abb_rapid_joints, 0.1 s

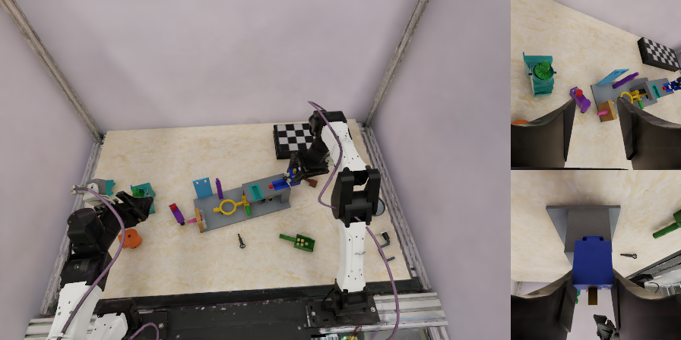R joints 2 129 122 -86 -15 78, 416 -209 137, -7 27 -96, -97 -24 1, 42. L joints 2 40 32 -6 15 -25, 292 261 234, 94 -22 -26, -7 -88 47, 58. Camera -131 -43 983, 56 -3 -83, -6 -100 0
T_ROB_R: MoveAbsJ [2.5,128.7,121.8,-85.8,-15.1,78.4], vmax, fine, tool0;
T_ROB_R: g_MoveTo 41.8;
T_ROB_L: MoveAbsJ [2.2,39.6,31.6,-6.4,14.6,-25.1], vmax, fine, tool0;
T_ROB_L: g_MoveTo 58.0;

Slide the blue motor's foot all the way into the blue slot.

T_ROB_R: MoveAbsJ [2.4,128.1,121.5,-85.4,-14.8,78.3], vmax, fine, tool0;
T_ROB_R: g_MoveTo 0.0;
T_ROB_L: MoveAbsJ [3.0,40.1,31.7,-6.3,16.3,-25.1], vmax, fine, tool0;
T_ROB_L: g_MoveTo 58.2;
